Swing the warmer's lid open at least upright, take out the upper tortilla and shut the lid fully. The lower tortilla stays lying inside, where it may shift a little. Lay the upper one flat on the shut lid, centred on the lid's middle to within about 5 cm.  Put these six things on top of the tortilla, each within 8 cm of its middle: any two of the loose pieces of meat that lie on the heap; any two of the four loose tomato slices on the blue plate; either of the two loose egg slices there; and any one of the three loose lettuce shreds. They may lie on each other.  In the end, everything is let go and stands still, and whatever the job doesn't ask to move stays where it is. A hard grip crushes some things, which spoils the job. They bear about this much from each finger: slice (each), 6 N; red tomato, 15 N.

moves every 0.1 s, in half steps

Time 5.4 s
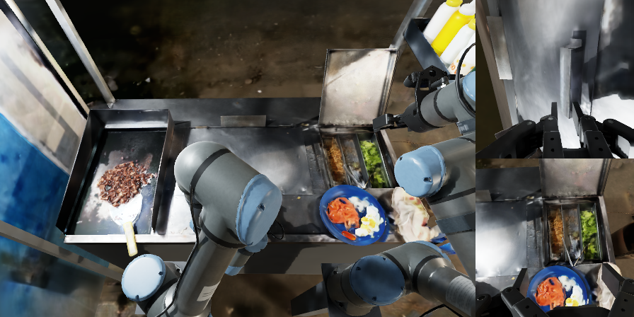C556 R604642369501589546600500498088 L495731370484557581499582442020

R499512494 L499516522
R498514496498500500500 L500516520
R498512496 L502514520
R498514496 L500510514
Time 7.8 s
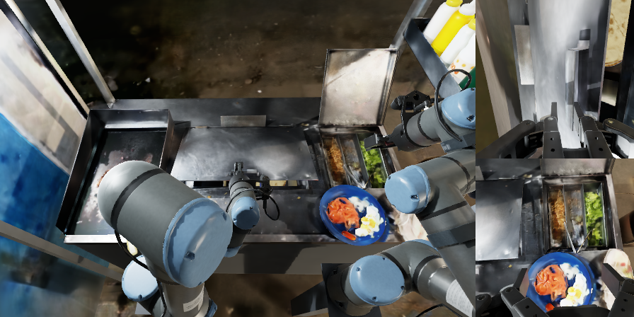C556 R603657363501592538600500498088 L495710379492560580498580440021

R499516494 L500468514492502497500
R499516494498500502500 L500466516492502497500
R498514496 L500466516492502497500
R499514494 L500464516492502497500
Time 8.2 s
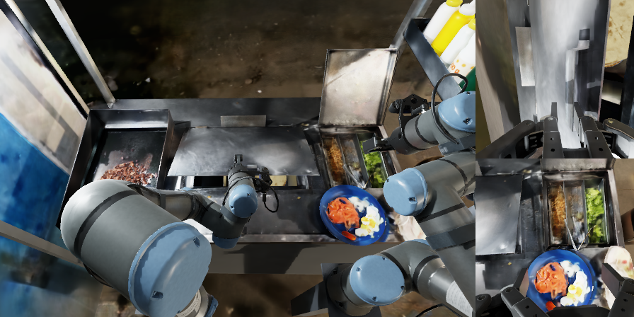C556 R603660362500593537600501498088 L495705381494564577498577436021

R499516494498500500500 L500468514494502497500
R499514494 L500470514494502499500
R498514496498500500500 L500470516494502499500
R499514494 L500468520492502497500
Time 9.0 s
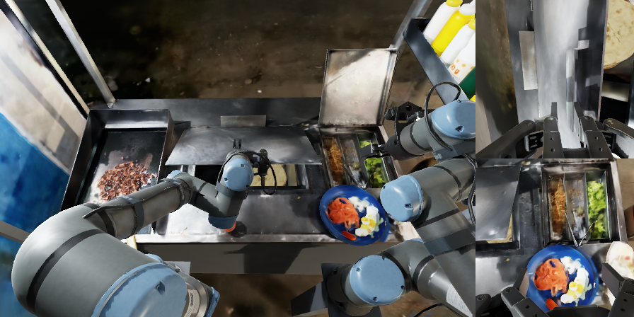C556 R602665360500594534600500498088 L495694387498572569498569428021

R498514496 L500470518494500497500
R499514494 L500470520492502497500
R499516494498500500500 L499470522492502497500
R499514494 L499470522492502499500
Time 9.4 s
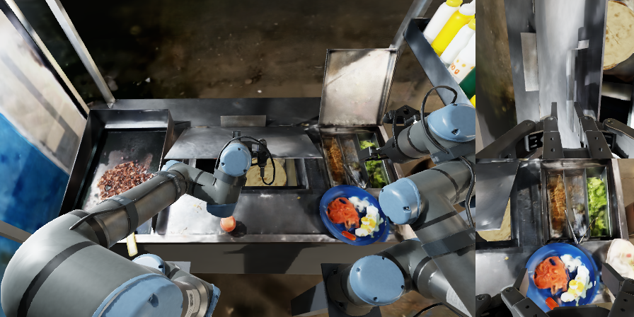C556 R602668359501594533600500498088 L495690390500576565498565424021

R499516494 L499472522492502499500
R497516494498500500500 L499470522492502499500
R498514496 L500474520492502497500
R498512496496500500500 L500474520494500497500
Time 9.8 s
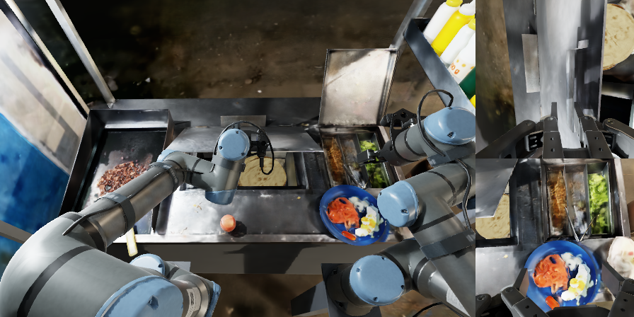C556 R602670358501595532600500498088 L495686394501579561498561421021

R499514494 L499474522492502497500
R499516494 L499472524492500497500
R499516494 L499472524492502497500
R499516494498500502500 L499474524492500497500
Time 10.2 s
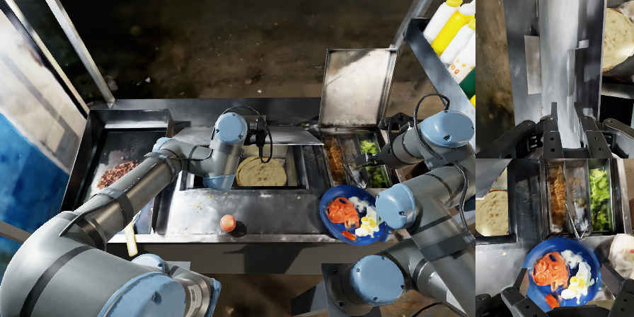C556 R602673357501595531600500498088 L495681397503582557498557418021

R499514494 L501474524492502497500
R499514494 L499476522492502499500
R498514496498500500500 L499478522494502499500
R498512496 L499478524492502497500
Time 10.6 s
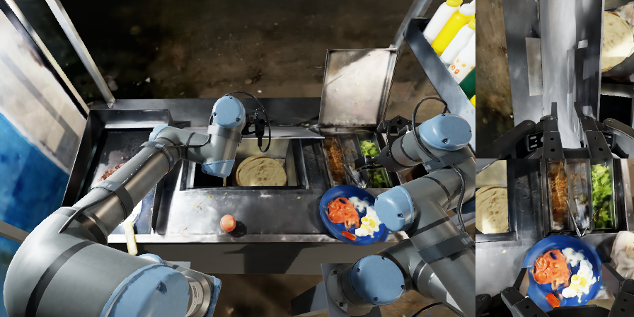C556 R601675356500595530600501498088 L496678401505585553498553415021

R498514496496500500500 L501478528492500497500
R499516494 L501478526492500497500
R499516494 L499478526492500499500
R499516494 L499478526492502497500
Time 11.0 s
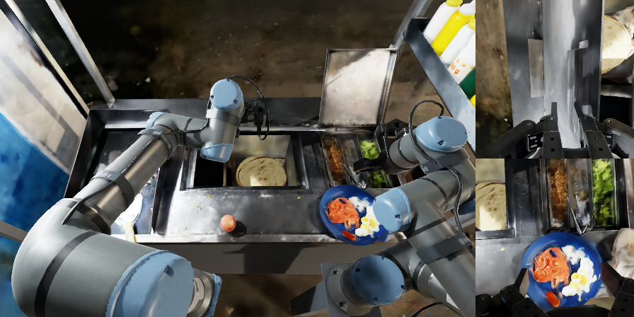C556 R601678355500596528600500498088 L496673406506588548498548412021

R498512496 L499478526492502497500
R498512496498500500500 L499482524492502497500
R499512494 L499482526492500499500
R499516494496500500500 L501482528492502499500
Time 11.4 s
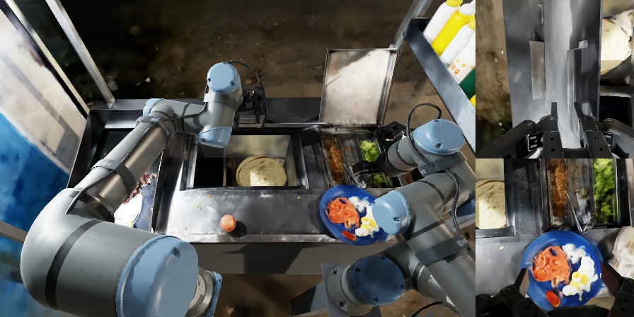C556 R601680354501596527600500498088 L496670410508590543498543410021

R497516494 L501482528492500497500
R499516494 L501482528490502497500
R499516494498500500500 L499482528490500497500
R499514494 L499482526492502497500
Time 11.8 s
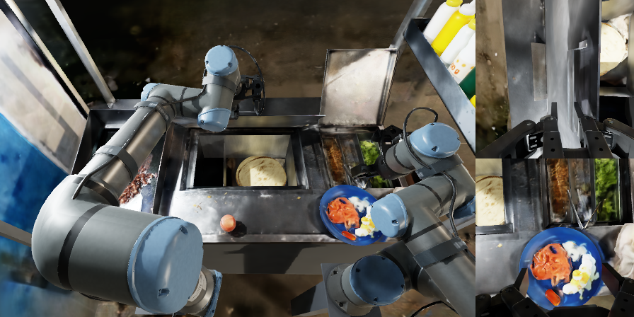C556 R601683353501597526600500498088 L496667415510592538498538408021

R498514496498500500500 L499484526492500497500
R499514494 L501484528492502497500
R499516494496500500500 L500484530492500497500
R499516494 L500486530492502497500
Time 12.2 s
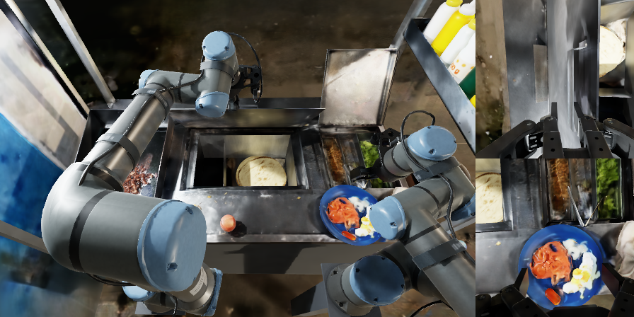C556 R600686352501597524600500498088 L496664420512594533498533406021

R497516494 L500486530492500499500
R499516494 L500486530492502499500
R499514494498500502500 L499486526492500497500
R498514496 L499488528492500497500
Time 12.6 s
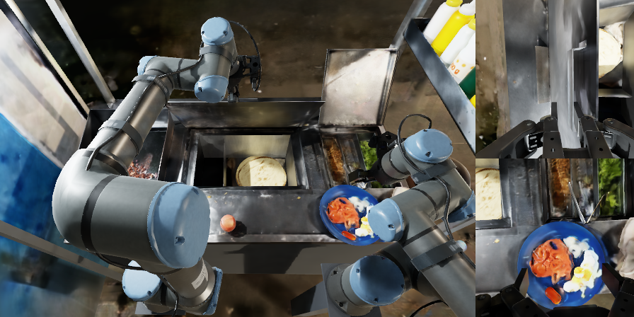C556 R600688351500597523600500498088 L496662425514595528498528404021

R498514496 L500488530492500497500
R499516494498500500500 L500488532492502497500
R499514494 L500490530490502497500
R499514494496500500500 L500490530490500497500
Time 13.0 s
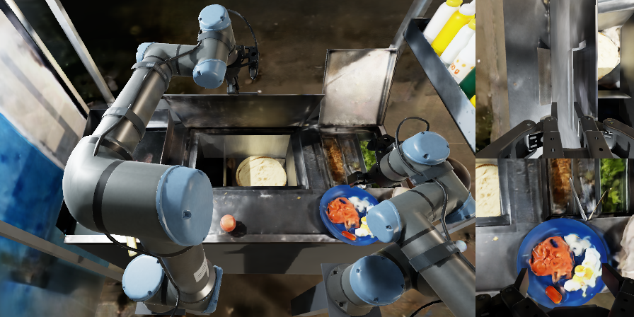C556 R600691350500598522600500498088 L496660431516596522498523403021

R499516494 L500490532490500497500
R499516494 L500490530492500497500
R499516494 L500492530492500497488
R498514496498500500500 L499492528490500499488
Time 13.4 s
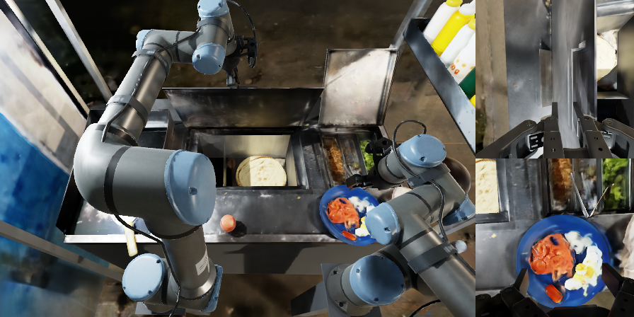C556 R600694349500598520600500498088 L496658436517597517498517402014

R498514496 L500492530490500497489
R499514494 L500494532490502497500
R499516494498500500500 L500494532490500497500
R499514494 L500494530490500497500
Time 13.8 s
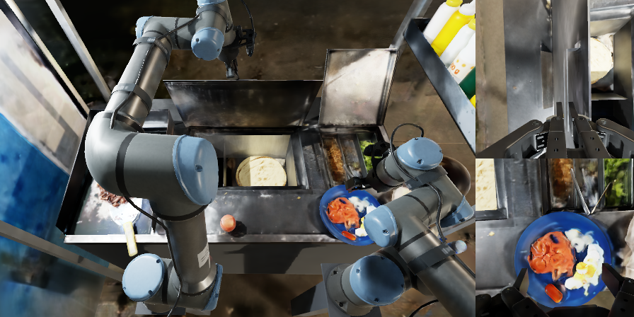C556 R600696348501598519600500498088 L496657442519598511498511401009

R498514496496500500500 L500496530490500497500
R497514494 L500496530490500497500
R499516494 L500498532490500497500
R499516494 L500498532492500497500
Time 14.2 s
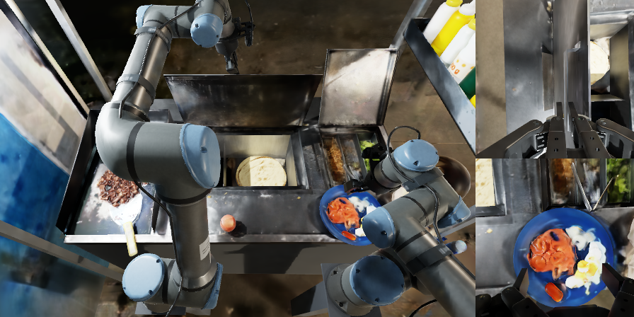C556 R599699346501598517600499498088 L497656448521598505498505400009

R498514496498500502500 L500498532492500497500
R498514496 L499498530492500497500
R499514494 L499498528492500497500
R498510496 L500500518
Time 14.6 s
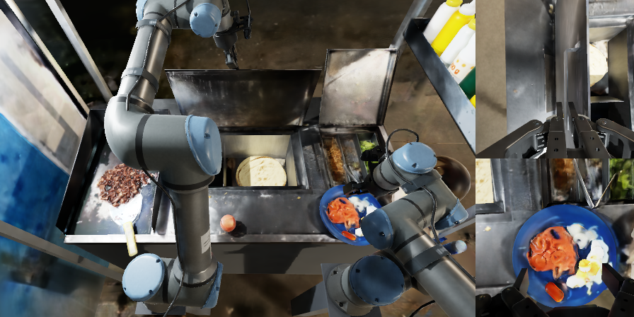C556 R599701346500599516600500498088 L496655453523597501498501400009

R498508496498500500500 L500502518494500499500
R500508498 L500502516
R500510496 L502502520494500499500
R500508498 L500502516494500499500
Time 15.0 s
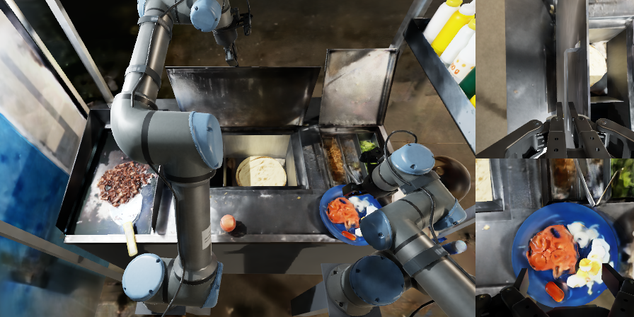C556 R599703345500599516600500498088 L497656456523597497498498400009

R498508498 L500502516494500497500
R498506498 L500502514
R498506498 L501502512496500500500
R500504498498500500500 L501500512
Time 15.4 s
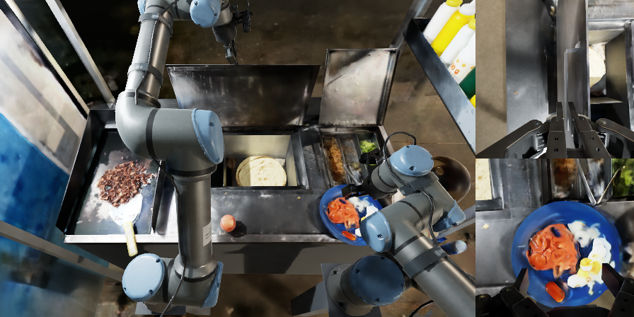C556 R599704345500599515600500498088 L497656459524597495498495400009

R500506498 L501502512496500500500
R500504498 L501502510
R500502498 L501502508
R500504498 L499500506496500500500
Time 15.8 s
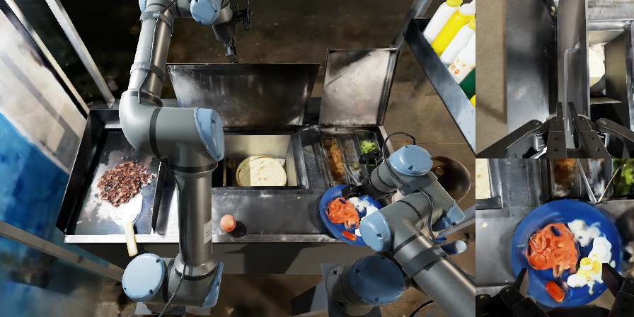C556 R599704344500599515600500498088 L497656460525597494498494400009

R500504498 L499502506
R498504500 L499502506
L499502506
R498502500 L499500506
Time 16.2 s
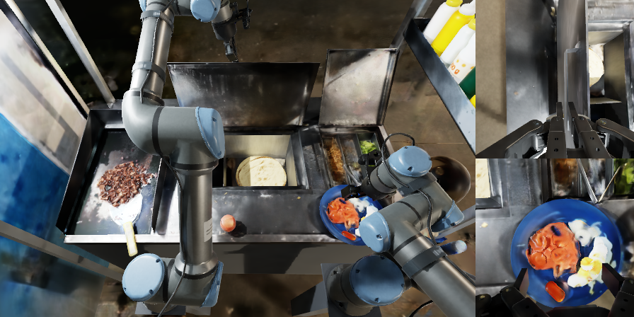C556 R598705344500599515600500498088 L497656462525597492498493400009

R500502498 L499502506498500500500
R500504498 L499502506
L501502506
L502502504498500498500
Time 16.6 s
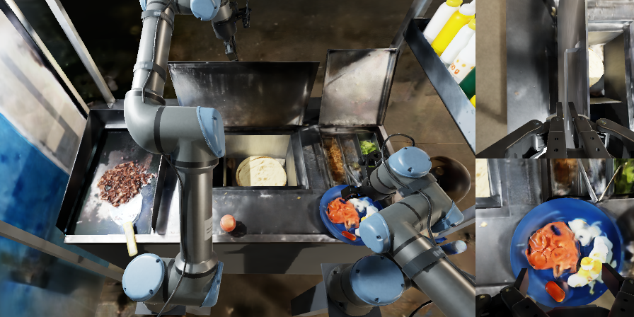C556 R599705344500599515600500498088 L497656463525597492498492400009

R500502500 L502502504
L500500504
R500504498498500500500 L499500506498500500500
L500502504
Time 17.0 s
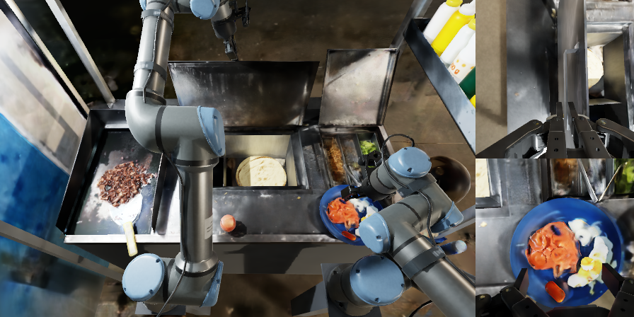C556 R599706344500599514600500498088 L497656464526596491498491400009

L500502504
hold
hold
hold
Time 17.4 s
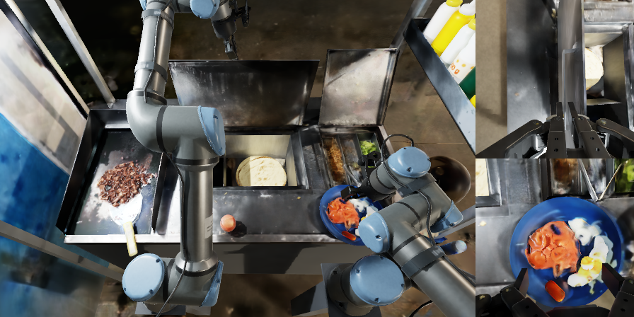C556 R599706344500599514600500498088 L497656464526596490498491400009

hold
R495496505
R488488519498496498500
R474480537496492496500
R457472557495486493500
R437468577493482491500
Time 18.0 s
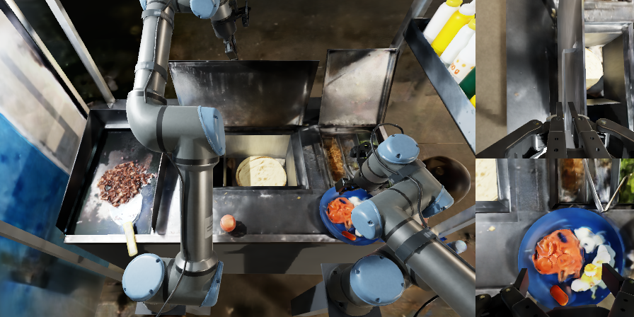C556 R593702351503599511600497504088 L497656464526596490498491400009

R419468593491478489500
R401476605489474487500
R384488613490472485500
R367504617490470485500
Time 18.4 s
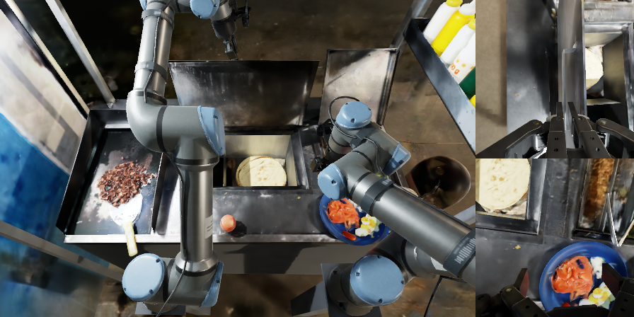C556 R578698368509599506598490518088 L497656464526596490498491400009

R354522614490470485500
R345540607490470485500
R342554596492472483500
R345568585492472485500
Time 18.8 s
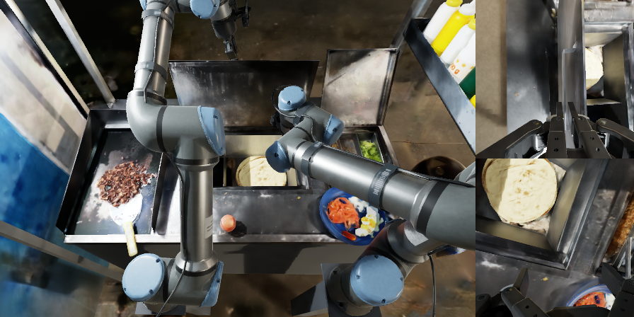C556 R546706390519598502590482539088 L497656464526596490498491400009

R355574568494474485500
R369576551493478487500
R391570538495482489500
R417558524497486494500
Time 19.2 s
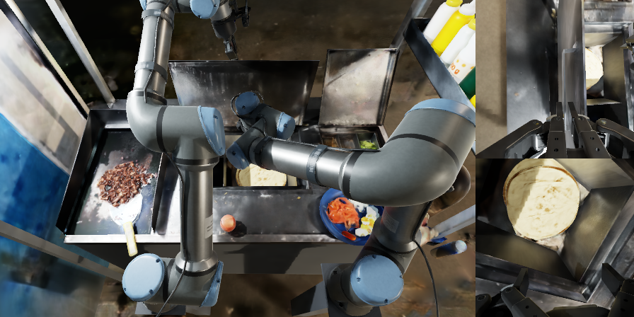C556 R525717398526597501583477550088 L497656464526596490498491400009

R450538514498490496500
R477516505
R494504501
hold
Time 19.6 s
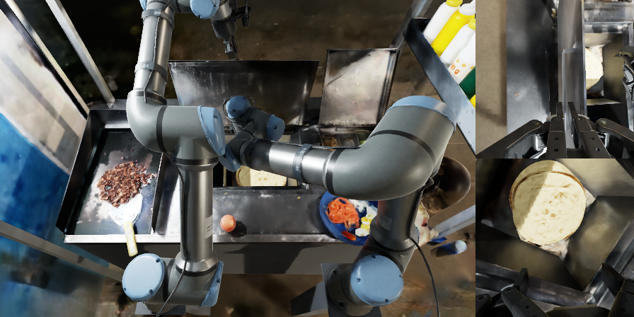C556 R519722400528596502581476554088 L497656464526596490498491400009

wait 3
R494524499498504498500
R482592498495510491500
R469678492492520485500
R470746478488526479500
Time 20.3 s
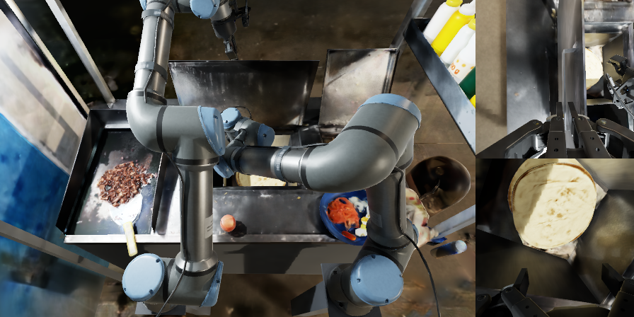C556 R516743399534594496583472548088 L497656464526596490498491400009

R486766462489530477500
R503742454491526477500
R510666463496518485500
R506578481497508494500
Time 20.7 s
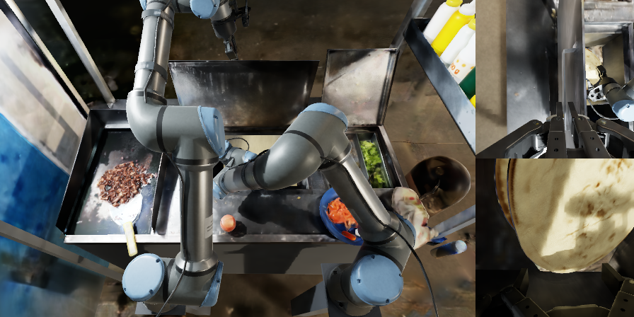C556 R516781392544589486585464538088 L497656464526596490498491400009

R503518494
hold
hold
hold
R502512500
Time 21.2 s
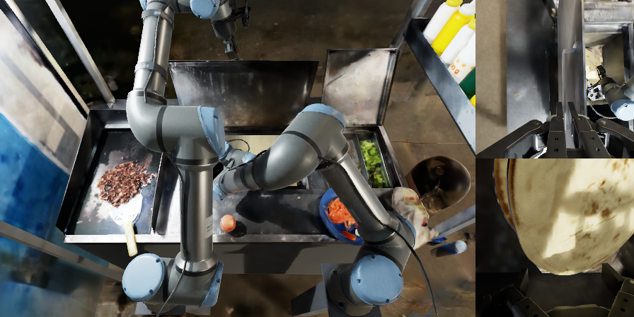C556 R516782392544589485586464537088 L497656464526596490498491400009

R502524500
R502532500
R500530502
R500522502
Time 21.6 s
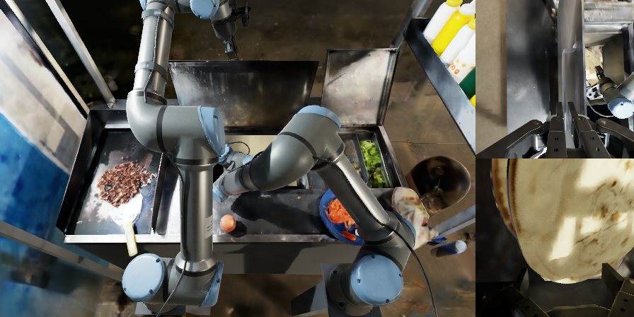C556 R516787392544589485586464537088 L497656464526596490498491400009

R500516500
R500512500
R505508507
R511504511
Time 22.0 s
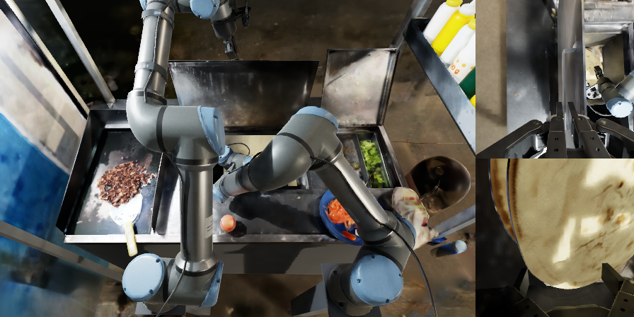C556 R517789392544589485586464537088 L497656464526596490498491400009

R512500516502500498500
R511502513
R509502511
R509500509
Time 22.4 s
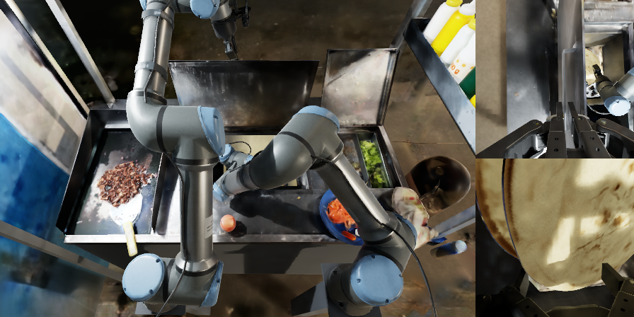C556 R519789394544588485585463537088 L497656464526596490498491400009

R507500507
R508500503
R508500501
R508498499500500498500
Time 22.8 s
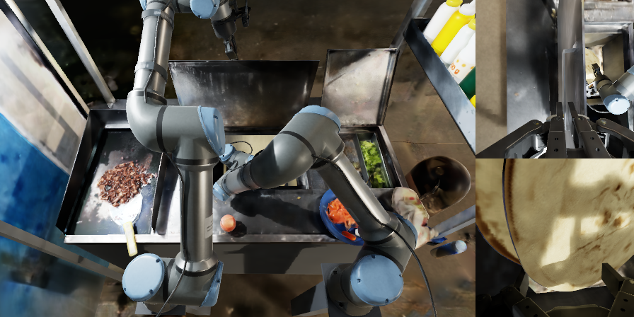C556 R520790395544588485585463537088 L497656464526596490498491400009

R508498499
R508496499502500496500
R506496499
R502496498
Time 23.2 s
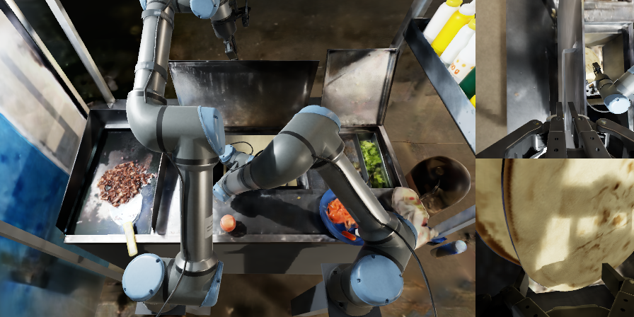C556 R522789394546588486585461537088 L497656464526596490498491400009

R502498498
R504498498
R504498498500500498500
R506496499
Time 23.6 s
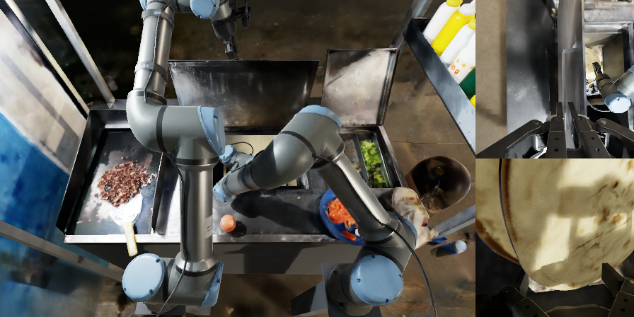C556 R522789394546588486584461537088 L497656464526596490498491400009

R506496499
R508498499502500498500
R508498499
R508498499
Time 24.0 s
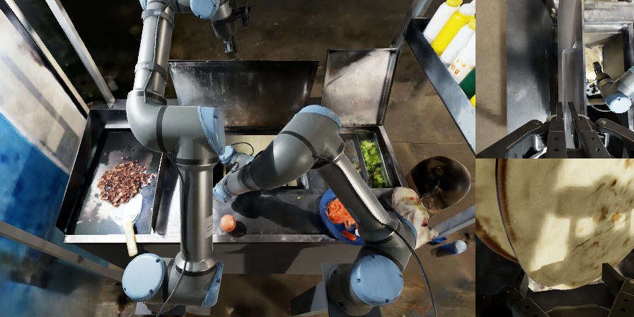C556 R522789394547587487584461537088 L497656464526596490498491400009

R510498499500498496500
R510498499
R508498499
R506498501
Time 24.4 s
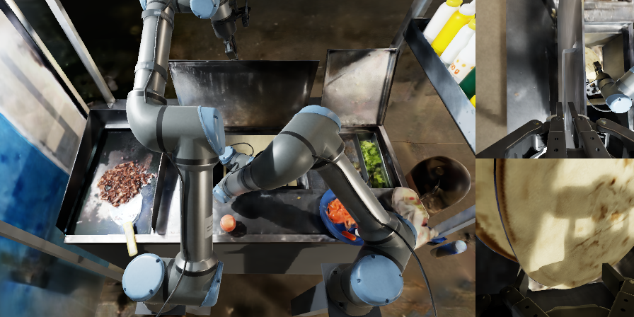C556 R523789393548587487584460537088 L497656464526596490498491400009

R506498501
R506498501
R506498501
R506498501
R506498501
R506498501
R504498500
R504500500
R504500500
R504500502
R504500502
R504494502
R502488504
R502478504
R502472504
R502466504
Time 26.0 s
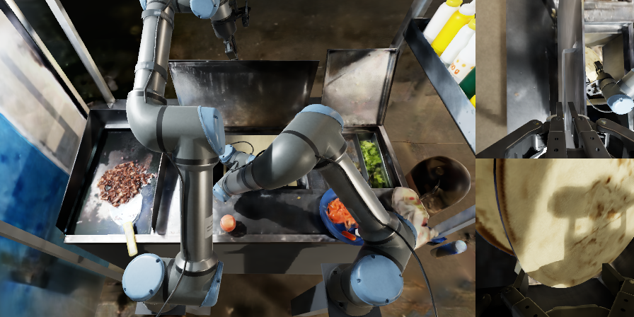C556 R523786393548587487583459537088 L497656464526596490498491400009

R504466504
R504470504
R503470506504496498500
R505468509506490499500
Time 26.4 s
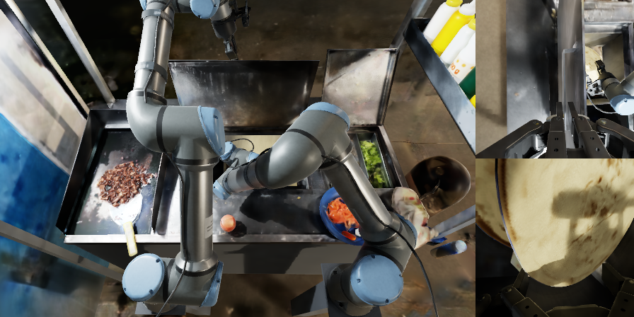C556 R524780394549587488583459538088 L497656464526596490498491400009

R505464513508486497500
R505468513508486497500
R505468513510486497500
R505468513512484497500
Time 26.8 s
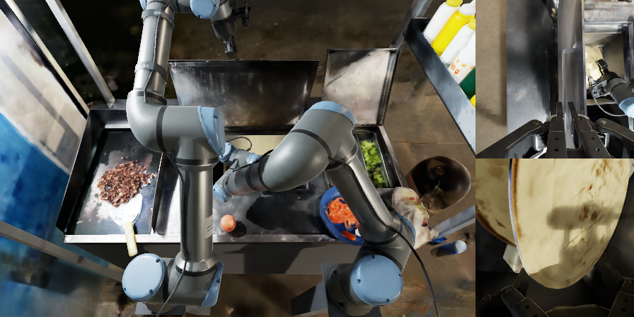C556 R524776395551586496579456542088 L497656464526596490498491400009

R504466515512482497500
R504468515512480497500
R504468515512480499500
R504468515514480500500
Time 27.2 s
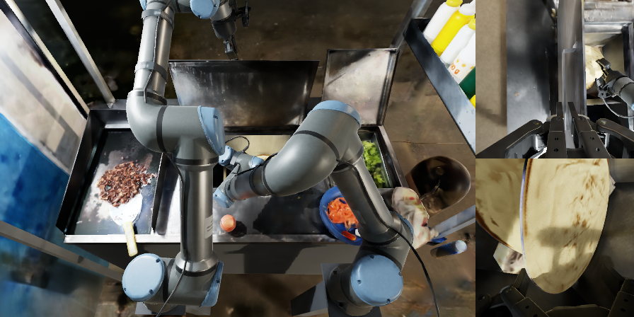C556 R525770398551585509573451548088 L497656464526596490498491400009

R504466515514482500500
R504466515512482499500
R503476510508488499500
R503478510508488499493
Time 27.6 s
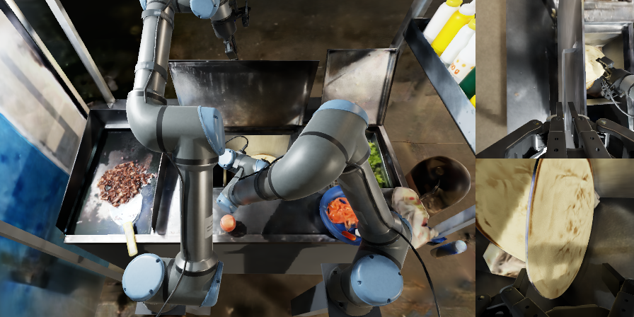C556 R526765400550584521567447552088 L497656464526596490498491400009

R503476510510486499493
R504468515512482499493
R504466515512484499500
R503476510508490501500
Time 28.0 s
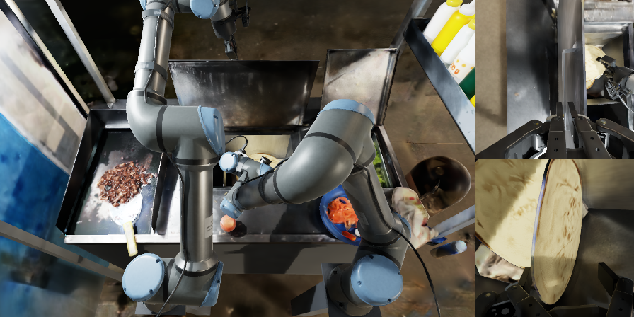C556 R527760403548582531562443554081 L497656464526596490498491400009

R503476506506492501480
R503474506506492501480
R503466508508490499480
R501472508508492499500
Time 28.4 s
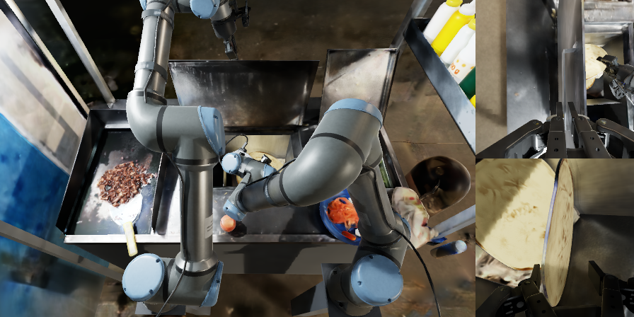C556 R528756404547581536559441555061 L497656464526596490498491400009

R505472509508492499472
R509472511508494499472
R509468511510494499473
R511472513506498501460
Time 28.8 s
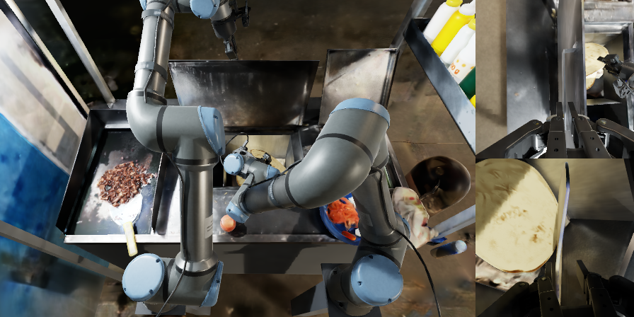C556 R530750406546578543556437554033 L497656464526596490498491400009

R514476516504498500468
R511486511500500500468
R503492506500500500485
R496486496
